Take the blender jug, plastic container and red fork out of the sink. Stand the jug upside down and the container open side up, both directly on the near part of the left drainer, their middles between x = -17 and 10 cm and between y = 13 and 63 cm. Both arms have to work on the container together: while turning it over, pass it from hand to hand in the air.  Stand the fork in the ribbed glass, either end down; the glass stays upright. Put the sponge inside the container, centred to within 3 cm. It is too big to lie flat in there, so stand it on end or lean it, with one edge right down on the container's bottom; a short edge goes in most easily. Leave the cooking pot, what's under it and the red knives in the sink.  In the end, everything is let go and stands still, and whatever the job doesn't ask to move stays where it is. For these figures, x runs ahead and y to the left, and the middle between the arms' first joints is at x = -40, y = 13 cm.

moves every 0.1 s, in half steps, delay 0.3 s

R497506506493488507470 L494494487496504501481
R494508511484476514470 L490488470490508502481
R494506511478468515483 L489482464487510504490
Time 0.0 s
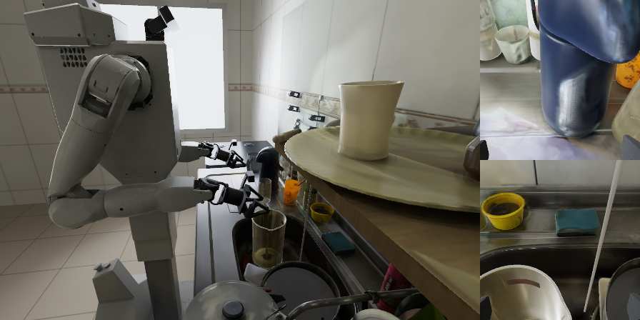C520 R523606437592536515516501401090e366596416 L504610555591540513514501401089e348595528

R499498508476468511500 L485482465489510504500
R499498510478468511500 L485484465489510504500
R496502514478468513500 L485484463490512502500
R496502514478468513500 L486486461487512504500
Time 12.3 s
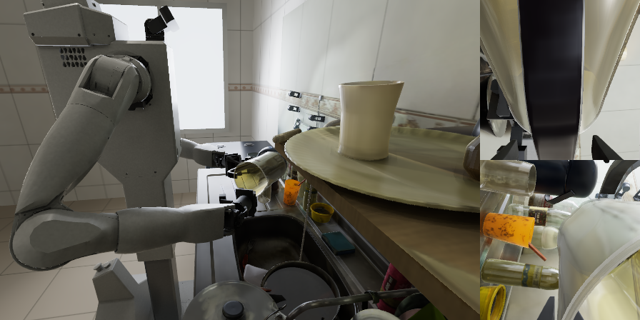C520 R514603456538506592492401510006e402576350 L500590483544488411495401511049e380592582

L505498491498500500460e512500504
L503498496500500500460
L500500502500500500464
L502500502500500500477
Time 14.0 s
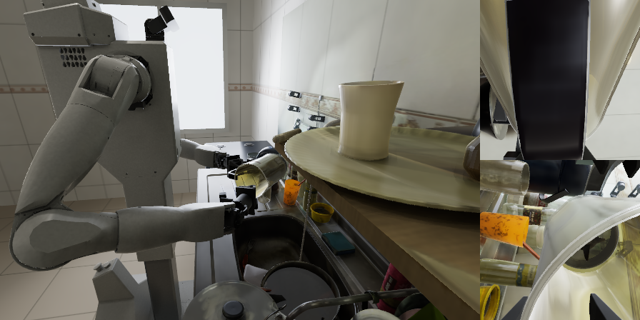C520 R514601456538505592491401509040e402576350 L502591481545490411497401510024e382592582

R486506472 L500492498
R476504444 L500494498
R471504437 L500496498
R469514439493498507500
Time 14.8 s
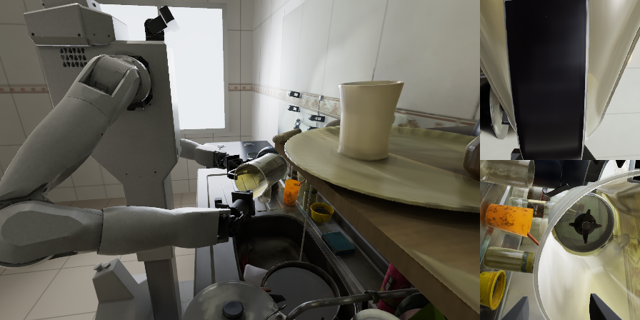C520 R511600444539506592492401510040e399566342 L502591481544490411496401510024e382592582

R497514495484496514536 L464496553522500485490
R499514496484494512516 L465502559522498487490
R503520496480494515507 L459502555524498485490
R504512499484496512500 L459494544520500489490
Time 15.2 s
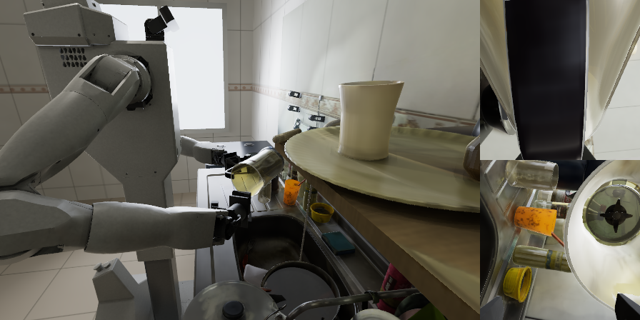C520 R508604438537519591502402520078e399559337 L498589486543494410490401502024e380588588

R504508499484496512500 L462498551522498489490
R500518498481496515500 L461504559526498486490
R500516500484494514500 L465498547522498487490
R504510499484496512500e539478486 L462502551522500487490e466434550
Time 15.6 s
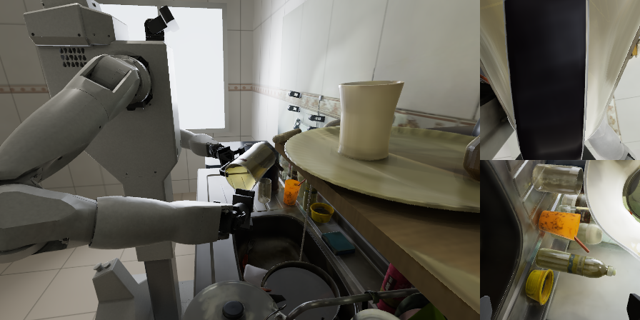C520 R509607437533533589510405531089e404555334 L491589496544504410481403487024e374578600

R507514497482496513500e543478486 L463502559526498486490
R505512495482496511500 L466498550520498487490
R511508496484496512500 L464506553522500489490
R507514497482496513500 L465512557524500487490
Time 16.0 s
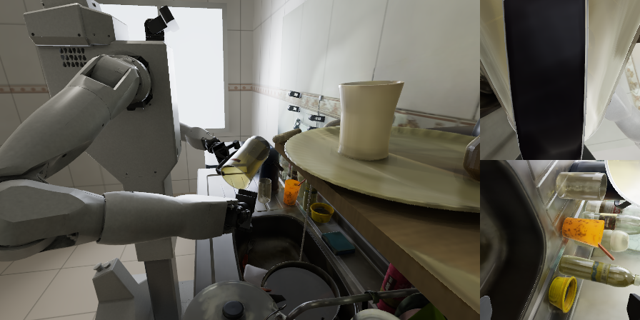C520 R509611437526546585519411542089e409553332 L486588506546513412471409471024e369566610

R504508499489496508500 L477502543518498491490
R509502497491498505500 L479506531515500494490
R503512496486496510500 L481508534513498492490e489446523
R501512496489498508500 L484502536513498492490e489448523
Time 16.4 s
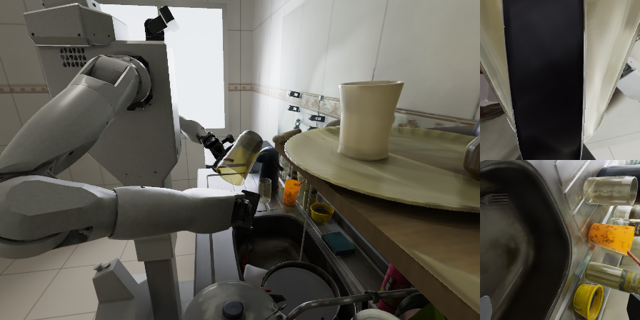C520 R509613437519557580526419552089e415551331 L479588516548522415464416459024e364551619

R509506497489498506500 L478508551520498489490
R507508495489498508500e526496500 L472514548520500491490
R509512495484496512500e534500503 L472514565524500485490e484410526
R513510494482496513500 L470514578529498482490e443442500
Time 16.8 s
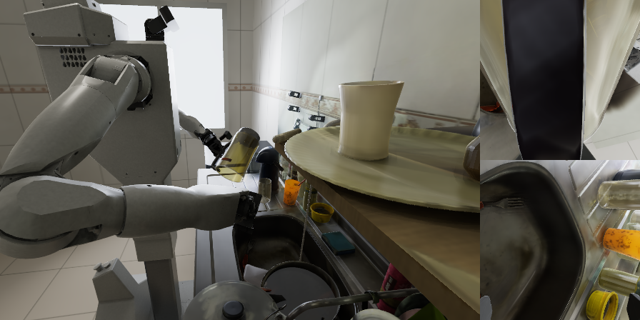C520 R509615437514564576530424558089e419551332 L477588523550526417460422451024e363541624

R515508494482498511500 L469516584531498482490e402486465
R514508498486498510500 L467520600534498479490e363526429
R508514499486496512500 L464524616536496477490e338558395
R507516497484496514500 L465530624537492479490e337574376
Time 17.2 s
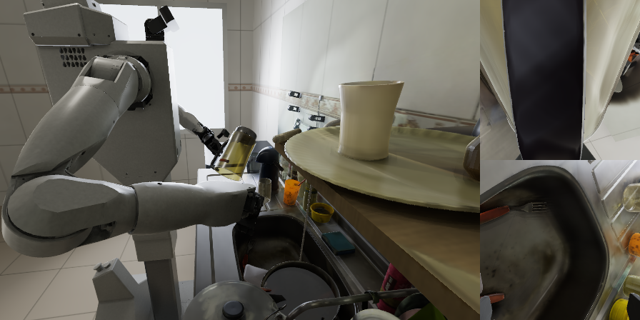C520 R510618435506573568535435567089e424552332 L474589530550532420455430444024e360533626

R510510500484498512500 L468534633537490479490e348576370
R512508500484498512500 L470534643542490478490e364574368
R510512500484498512500 L472532647542490478490e380568373
R510514500484498512500 L471536649542488478490e397560381
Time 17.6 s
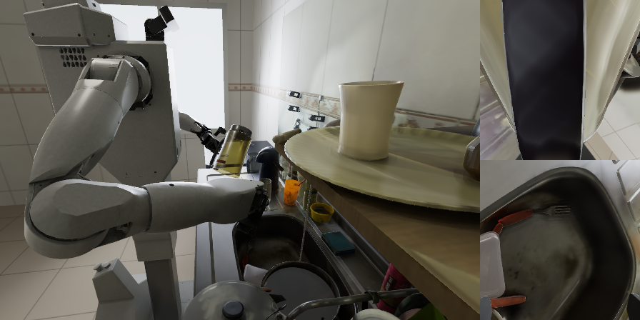C520 R510621434497580560539446575089e429555335 L471590539552536423448442438024e346537618

R508514499486498512500 L472538647539488480490e413552392
R508514499486496514500 L475540642539490480490e431544405
R508518499484496514500 L481544629533490481490e453542422
R510520500484498512500 L490544608525490484490e473540439
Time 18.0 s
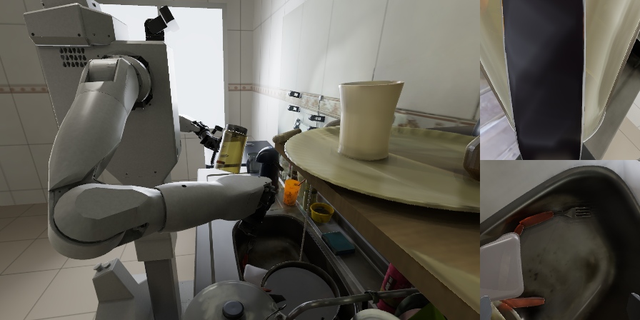C520 R511624434488586550543459581089e434559339 L468593555557543430443459429024e332545604

R510522501486498512500 L500538583518492487490
R506516501491498509500 L507516546510496489490
R506522501491498509500 L512518544510498489490e509546467
R504534501486498510500 L512534552510498489490e517564456
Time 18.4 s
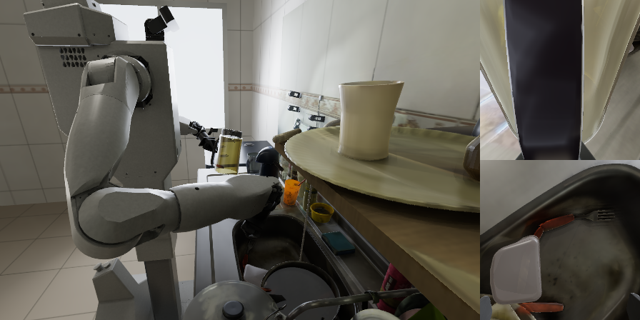C520 R512628433478589540544473586089e439563344 L464602576564550442443480421024e324553591

R507544495482498513500 L518546567510494487490
R503528505491498509500 L515532549507492491490
R505534505493498505500 L514528545507496493490e521546471
R502550502491498507500e523508520 L517538549509498491490e529556466
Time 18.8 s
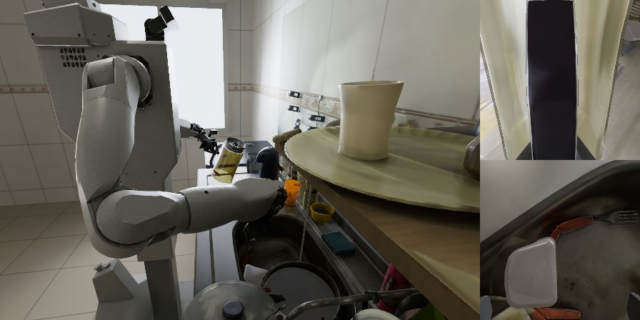C520 R512634432471590531544484588089e443566349 L464608584565551444440489421024e326560586

R503560496489498508500e527508522 L521550560509492491490
R504538499493498505500 L514548555509490497490
R510528503495500503500 L505550535508494501490e519528483
R504530499495498503500 L498556524508494503490e516532472
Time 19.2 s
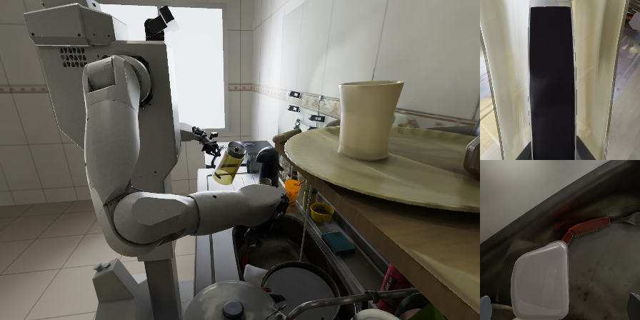C520 R511643432465590525544493589089e447570353 L466612591568548445439496421024e330568582

R505532497493498503500 L497564520505492505490
R496528499495498503500e515496506 L496560514503494505490
R496522501e516492502 L490556513503496507490
R505512497498500502500 L494542513503496505490e509518481
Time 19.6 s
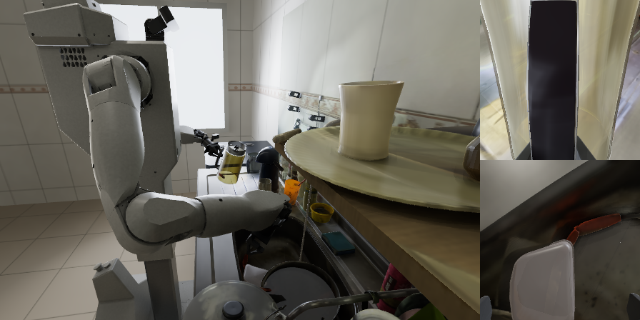C520 R513648432463590522544496590089e449572357 L469616597571547447440501420024e334573579

R511508494 L496534512503496505490e509520479
R507512495496500501500 L500530510502494502490
R501514496 L500530510
R500514500e512496502 L498530512
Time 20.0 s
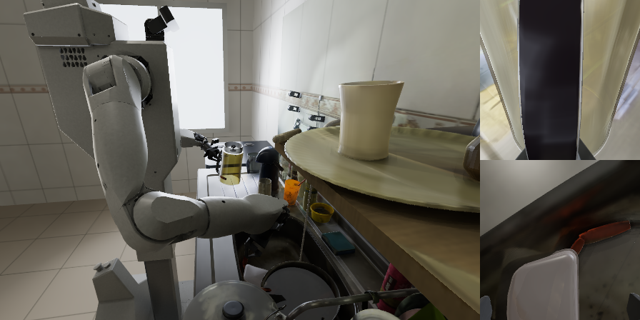C520 R511653433460590520543499590089e451572358 L467624598570549448440500420024e335575577

R500508500e510492500 L498524512
R503502496 L499520510e503506492
R505498497 L499516510e503506492
R503500494 L499514510
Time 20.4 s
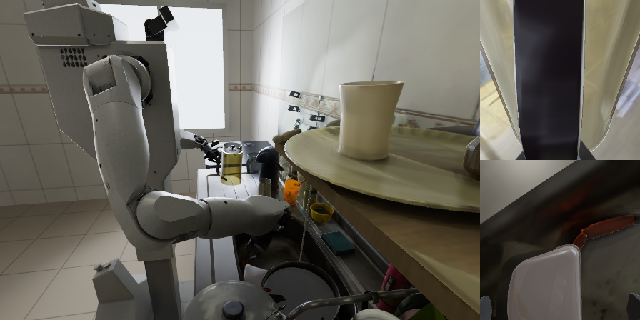C520 R511655433460590519543500590089e452572359 L468626598570549448441500419024e336578575

R501500494 L497514510
R501500496 L499512510
L499510508
L499508506
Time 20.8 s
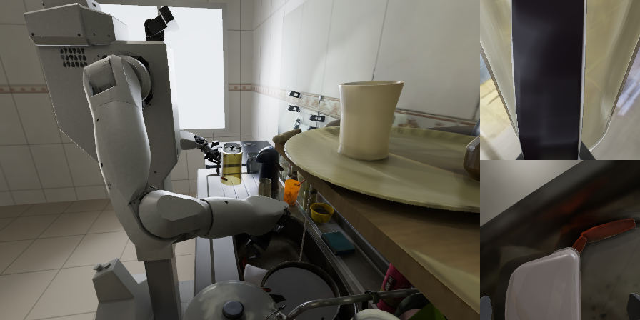C520 R511656434460589519543500590089e453572359 L468627598570549448441500419024e337578574

L497506504
L499502504
hold
hold
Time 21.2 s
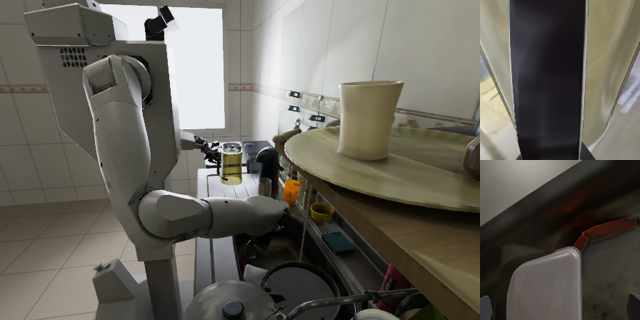C520 R511656433460590519543500590089e453572359 L468628599570550449442500419024e337578574

R501518492497500495500 L500502500500500500533
R501534482493500491500 L500502500500500500533
R497544479494500489500 L500500500500502500529
R491548480495500491500 L501496496500502498509
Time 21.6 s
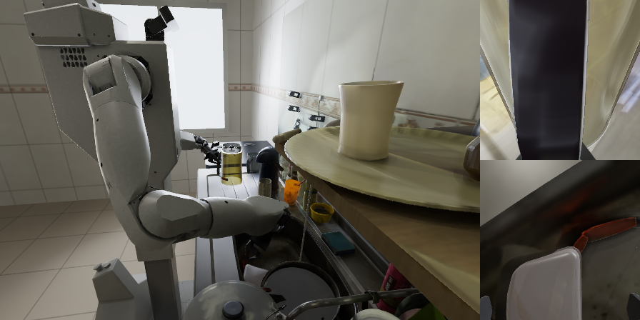C520 R512656433460590519543500590089e453572359 L468628599571550450442500418025e337578574

R488548484 L483484508e492502489
R489542490496500499500 L469476518e486498486
R494534497 L468474524
R495520507 L478490511
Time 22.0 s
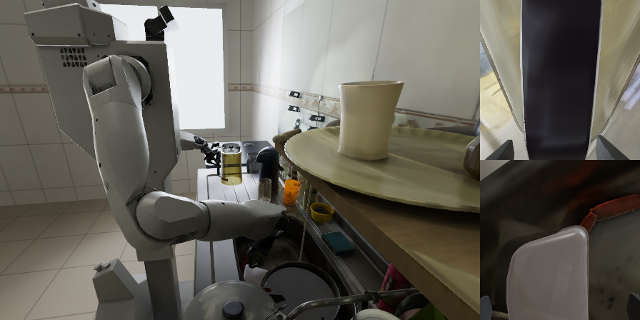C520 R514663429468593516543500590089e451572359 L467629600570551450442500418055e337578574

R495516509 L481490505
R495518505 L483488504e496506483
R496520501 L483488506e499510480
R493516503 L487490508
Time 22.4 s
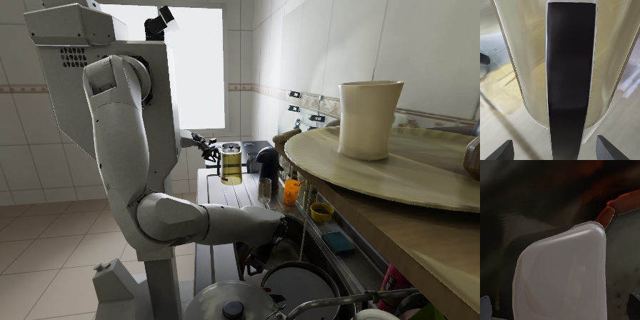C520 R514668427469594514544501590089e451574360 L463625604571551451443501418055e335578572

R493514503 L489492504
R493514503 L490492502
R493514503 L489490504e504510484
R493514505 L489490506e505514481
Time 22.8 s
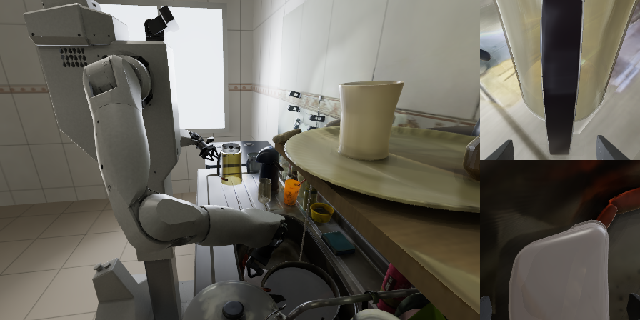C520 R514670427469594514544501590089e451575361 L459623606571551451443500418055e334578569

R493510505 L493494503
R493508505
R493504503 L503500496
R493504503
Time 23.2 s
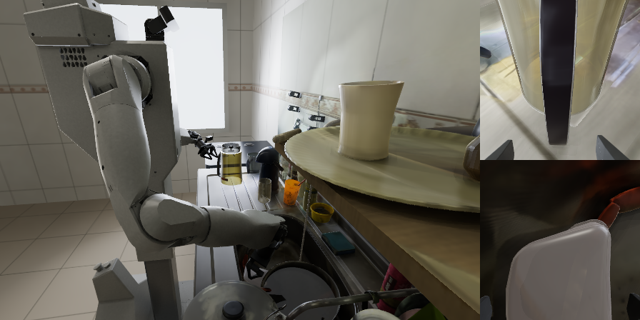C520 R514672427469594514544501590089e451575362 L456622608571551451443501418055e333579568

R493504503
R493504503
R495504503
R498502502
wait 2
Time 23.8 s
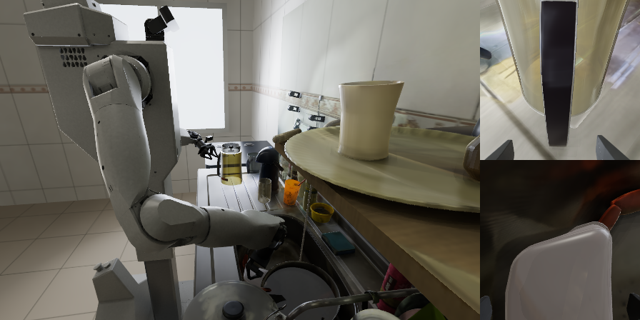C520 R513673427469594514544501590089e451575362 L457622607571551451443500418055e334579567

hold
R496506501
R493510503
R492510501
R491510503
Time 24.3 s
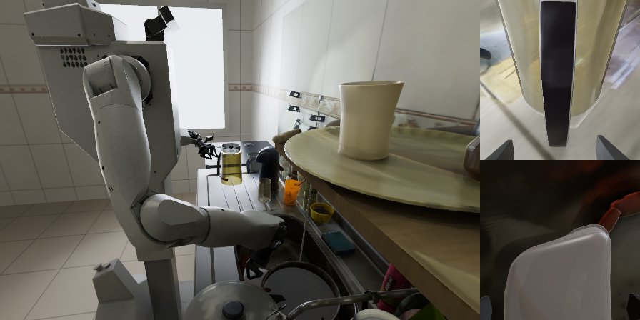C520 R513673428469594514544501590089e451576362 L457622607571550451443500418055e334579567

R493512503
R495510503
R495510503
R498512502
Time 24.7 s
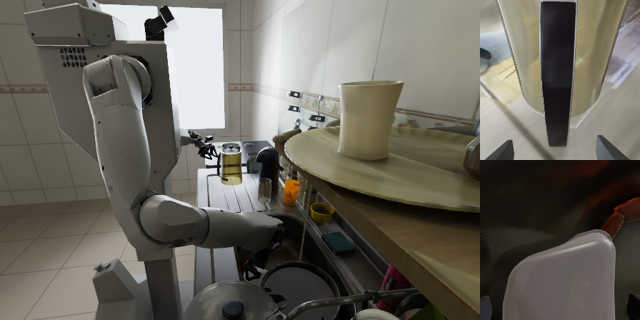C520 R512675428468594514543501590089e450576363 L457622607571550451442500418055e334579567

R498510500
R498510500
R500512500
R500516500
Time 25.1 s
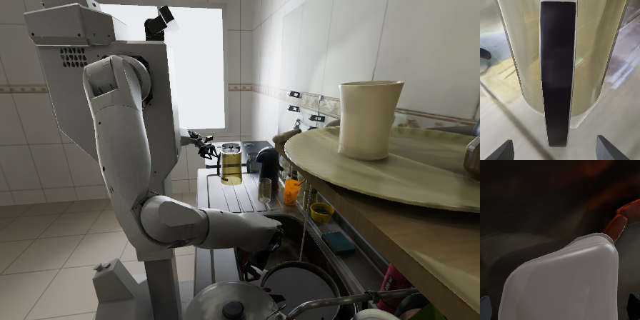C520 R511677428469594514544501590089e450577363 L457622607571550451442500418055e334579567

R500516502
R500510502
hold
hold
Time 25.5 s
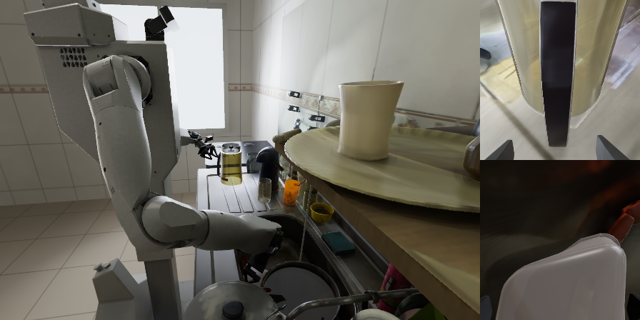C520 R511679428469594514544501590089e450578364 L457622607571550451442500418055e334579567

hold
R500500500500500498495
R500500500500500498495
R500502500500500500492
R498502498500500500492
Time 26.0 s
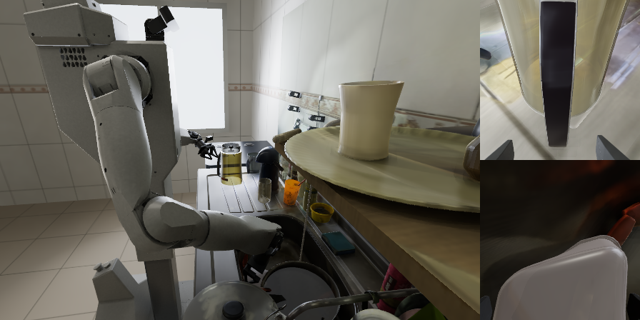C520 R511680429468594514543501590088e450578365 L457622607571550451442500418055e334579567

R498500498500500500495
R498500498500500500495
R497466504500500500506 L475462506
R499432510 L450426513
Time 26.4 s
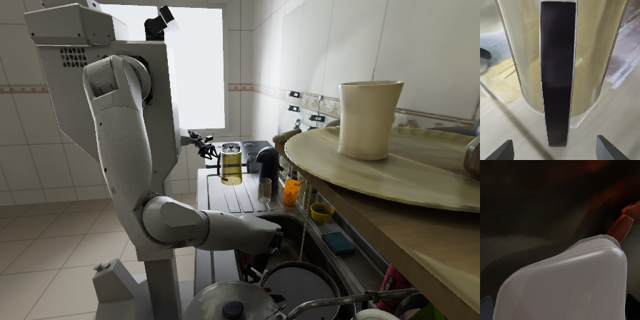C520 R511680429469594515543500590086e450578365 L457622607571550451442500418055e333579567

R501398518 L441402501495502503500
R512384514 L440410483490502511500e468486471
R515376522505498495500 L465424440481506515500e484500469
R500500500500500500500 L500500500500500500500
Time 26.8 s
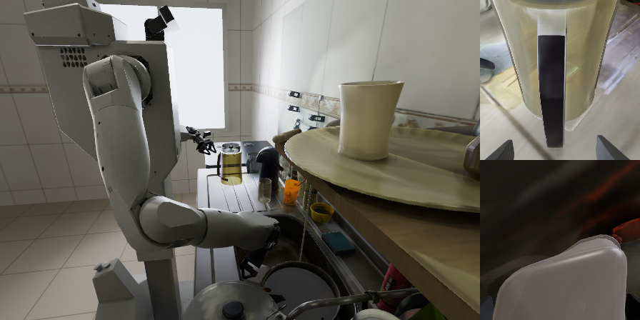C520 R508674431467593514543501590086e449577363 L452611609571550450442501419055e331577567

R500500500500500500500 L500500500500500500500
R502514474491504505500 L494494511499496504500
R489490506 L495476491
R505492507 L496498497
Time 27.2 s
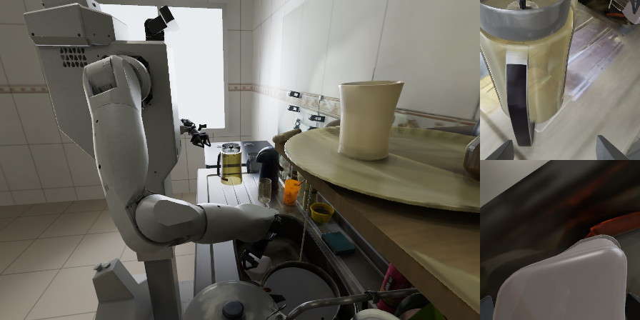C520 R510669431469594515544501590086e449575360 L446603604567551446440493420055e327576563

R506492503 L496504497
R506492503 L496502501
R506492503 L498502502
R506494503
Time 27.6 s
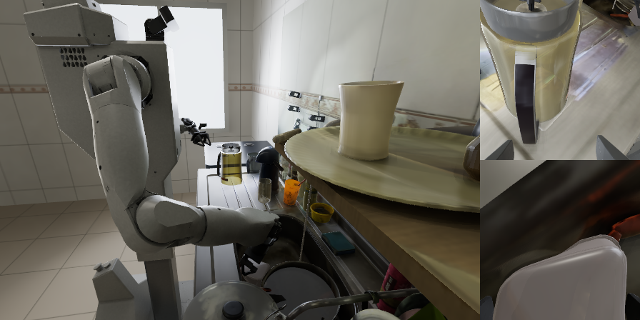C520 R508671430466593512545504589086e449575361 L446600604567551446441492420055e327576564

R504496503
hold
hold
hold
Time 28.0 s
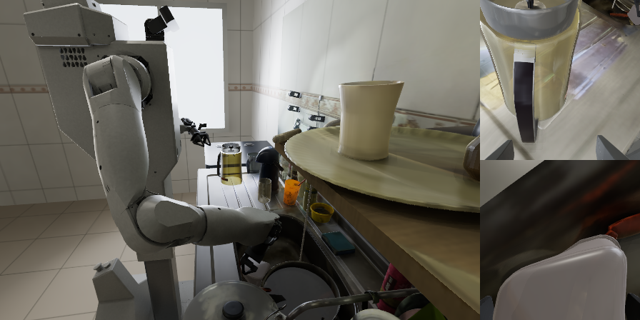C520 R508670430467593513544504590086e449575361 L446600604567551446441492420055e327575564

R504498517 L502484474491502507500
R507496531 L504466450482506513500
R510496530 L503468452484506510500
R512474540 L506464448486508510500e504502503
R510452540 L503458438480508515500e504502503
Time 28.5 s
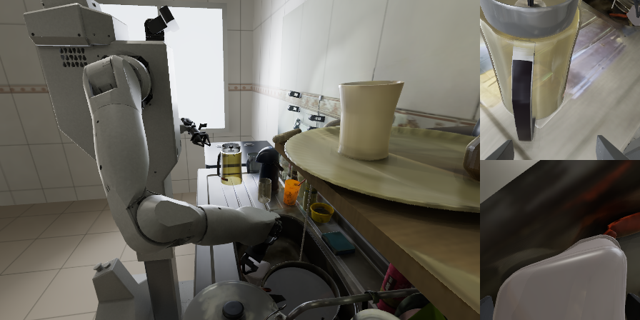C520 R509670431467593512544504590086e450576361 L446599602565551444441487420055e327575564

R511434536 L506456434480508513500
R508426526503500496500 L507462442484506512500
R508424517 L505466450484506512500
R506452501 L503478468491506507500
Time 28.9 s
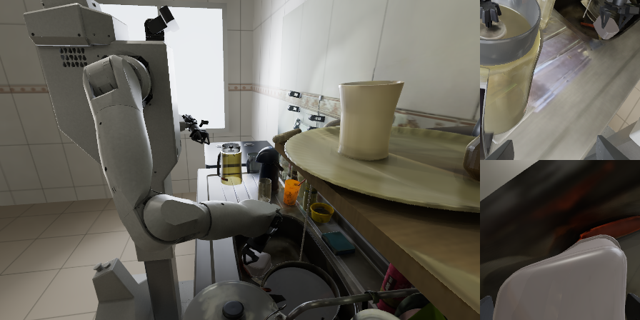C520 R509664439466593512544504590086e452576364 L446592591557550435440471425055e326574566

R503454507507500493500 L507480465491506507500
R496444516514498490500 L509476453486506510500
R493434519516498488500 L510470445484506510500e498486524
R492446515518498487500 L519470440482508509500e503486531
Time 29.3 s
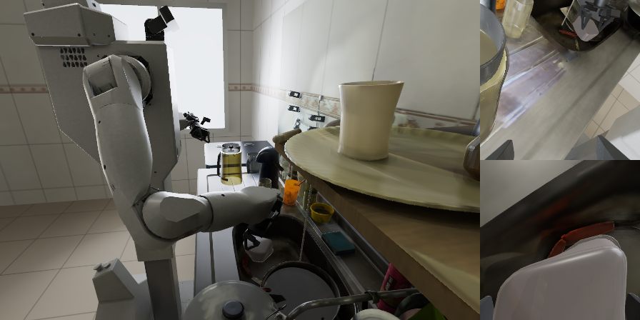C520 R511651443468594515543501590086e453573361 L447587583552547429440461430055e326573567

R487452518523498483500 L522474435484508514500
R482466509518498487500 L520480446488506510500
R481474507516498488500 L526478447487506508500
R486472512520498485500 L533484440484506510500e526506528
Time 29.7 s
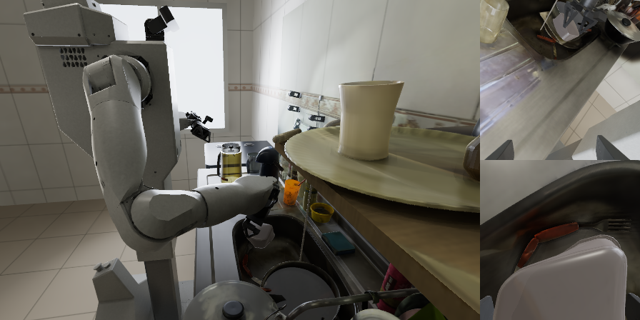C520 R511639448477593527542484589086e451569355 L450583572546542422441448438055e327572571

R488474512518498487500 L532486450489504506500e522500532
R485474508518498489500 L530488450491506507500
R486470512520498485500 L538490449489504508500
R486474512518498487500 L538490451489504506500
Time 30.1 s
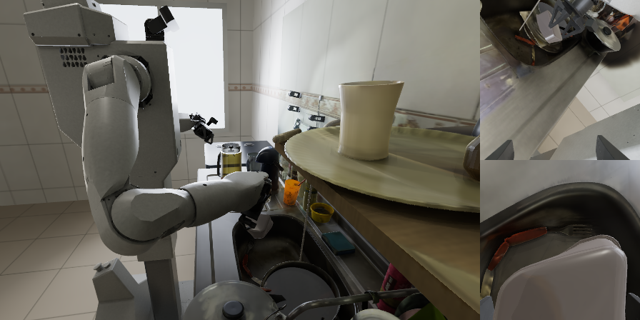C520 R509632452486590541538467586086e446566349 L455581560540537416444437446055e330573574

R484476510516498488500 L532490450491508507500
R486472514520498485500 L537494453493506507500
R486474514518498487500 L530496450489508508500e537478564
R482476509516498488500 L533494452491506507500e546484559
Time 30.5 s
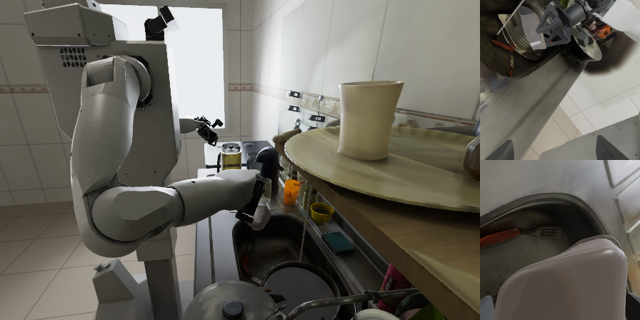C520 R507626455494585553533452581086e441562344 L462579550537532413447430452055e335572582

R486472514520498485500 L541494454491506507500
R486474512518498487500 L537492457491506505500
R484476510518498489500 L539490455489504504500e555504535
R485472516522498485500 L544490450489504506500e563502538
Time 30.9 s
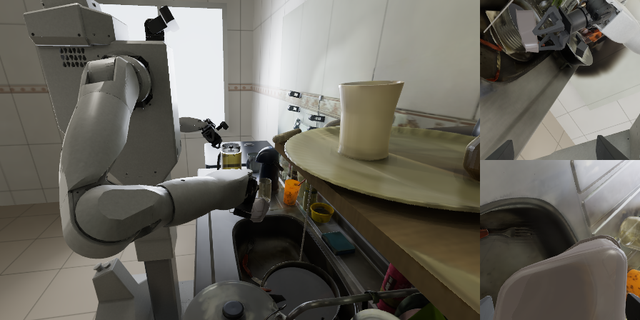C520 R505619459502576565526437573086e437560341 L468580540532528409450424459055e342568593

R488474512518498487500 L535496457493506507500
R484478512516496488500 L540486460493504503500
R485470516520498485500 L546484452489502504500e565518514
R488472514518498487500 L538490451489504506500e561506523
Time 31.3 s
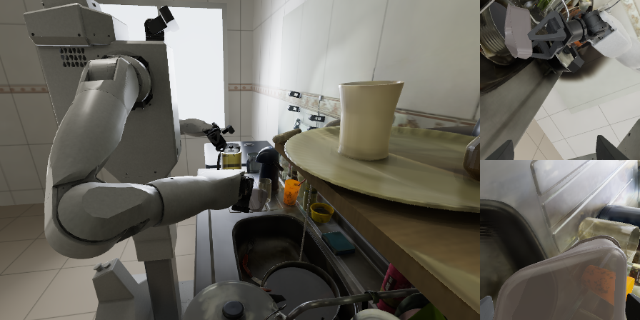C520 R504613463509564576518424562086e433557338 L474580529527522406454418467055e353570599

R484476514518498487500 L539486457491504505500
R487470516520498485500 L549484459491504503500
R490474513518500489500 L543482456490504502500e562518503
R488474514518498487500 L538482447487504504500e564514506
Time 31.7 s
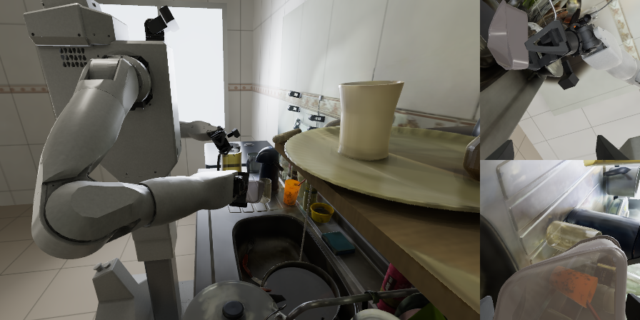C520 R501606467513552584508415551086e429555336 L480579519524517404458413474055e363574601

R489470517523498483500 L544484452491502505500
R490474515518498487500 L542486462493502503500
R488476514518500489500 L541478454490504502495e563516495
R489470517520500487500 L536484449489504506495e568504506
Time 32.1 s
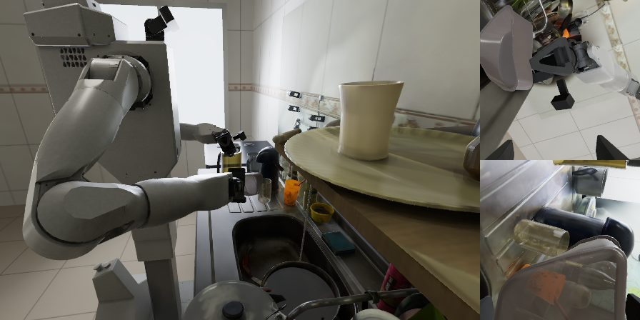C520 R499600470517537591498408538086e427555335 L487579509521512403462409481055e374578600

R489472519520498487500 L539488455493502505500
R492488511509498493500 L531484480
R497488508509500495500 L525482484494500499500e542486518
R499488508509502493500 L516490476493502503500e544478529
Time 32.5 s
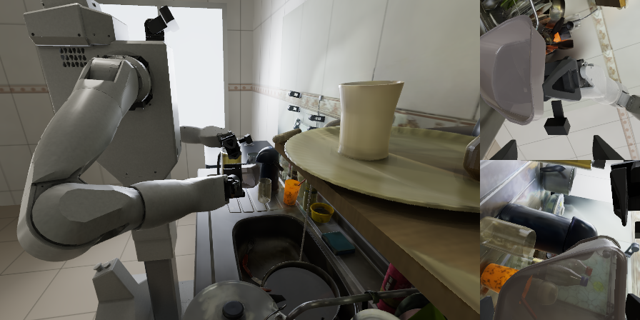C520 R497594473518523596489404525086e424556335 L493578500518506402467407488051e385581598

R497488508509500493500 L517496480
R497490508507500495500 L525486494498500498500
R497492504507500495500 L520484489e537482520
R497494504507500495500 L511490483496502501500e538472530
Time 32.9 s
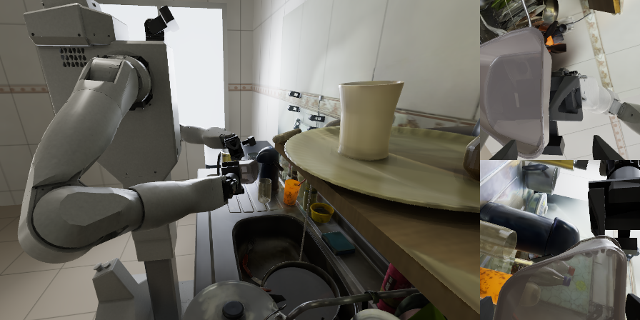C520 R496591475519516597484403519086e423558336 L497577494517503402469405491050e392580600

R497494504505500497500 L507494491
R499494504505500497500 L520484501498500498500
R499494504505500497500 L517488492e532480517
L509494491e528480518
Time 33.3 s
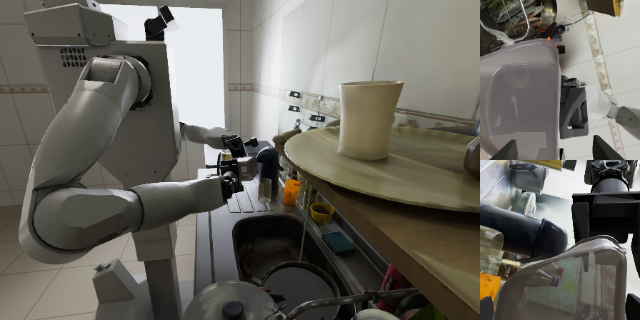C520 R495589476518511598481403514086e423559337 L499576491516502401469405493050e398578602

L502494498
L511484510
L502494502
hold
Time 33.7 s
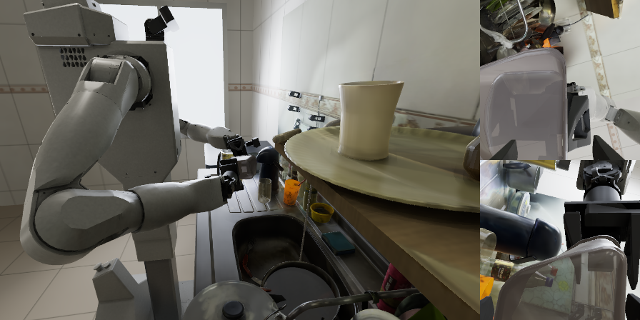C520 R495588477518508598479403512086e423560337 L501576490516501401469405494050e402575605

hold
hold
hold
L504496472498502500486
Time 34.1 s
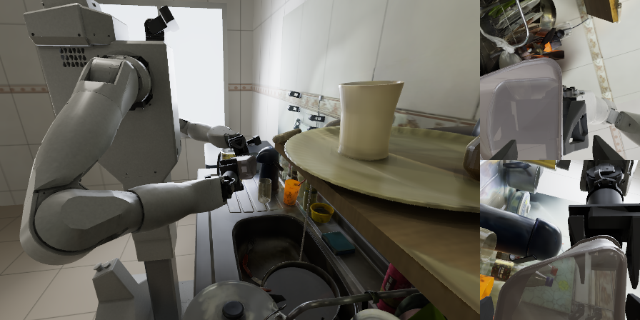C520 R495588477518508598479403512086e422560337 L502575491517501402468405494050e403575605

L507494451498502500486
L507490440496502499493
L504488460e533500495
L506494471e531488507
L511498481
L517494484
